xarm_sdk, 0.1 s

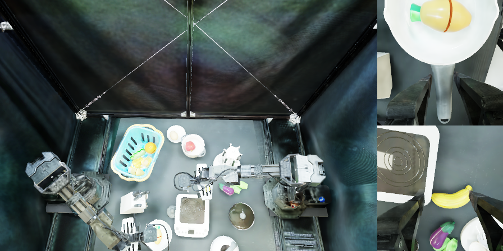R 18 -55 96, -4 23 -97, 99 14 -1, 62. L -200 196 113, 5 -23 -97, -98 -20 0, 30. Camera -233 3 1240, 44 0 -90, 1 -100 1
right.set_servo_cartesian([18.4, -55.4, 96.4, -179.5, -13.2, 97.7])
right.set_gripper_position(838)
left.set_servo_cartesian([-199.6, 195.9, 112.9, -179.9, -13.6, -78.6])
left.set_gripper_position(402)

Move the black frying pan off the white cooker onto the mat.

right.set_servo_cartesian([87.2, -20.3, 107.2, -179.7, -14.7, 93.8])
right.set_gripper_position(850)
left.set_servo_cartesian([-197.9, 219.9, 73.2, -180.1, -14.3, -79.0])
left.set_gripper_position(0)
